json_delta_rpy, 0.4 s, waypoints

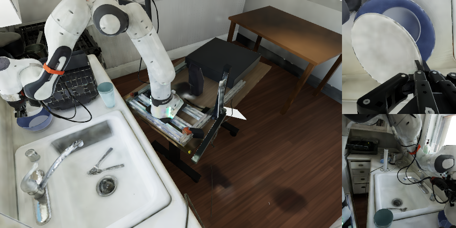R 578 -376 145, 10 -34 -94, 55 80 -23, 4. Camera 596 597 864, -51 -44 -74, -66 75 0

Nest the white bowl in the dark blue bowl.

{"arm": {"position": {"x": -0.8, "y": -0.5, "z": -27.5}, "rotation": {"roll": -0.3, "pitch": 0.3, "yaw": 0.4}, "grip": 0.00}}
